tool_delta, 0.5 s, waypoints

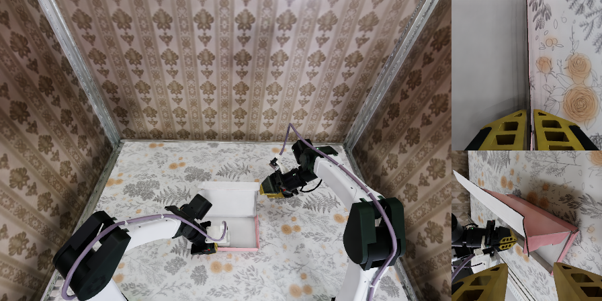R 139 690 433, -72 69 -4, 67 71 22, 39. L -40 829 302, 49 87 -7, -3 -6 -100, 1. Camera 856, 0 74 67, 100 0 0

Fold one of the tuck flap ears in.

R514496496500508492501 L499501500501499500499
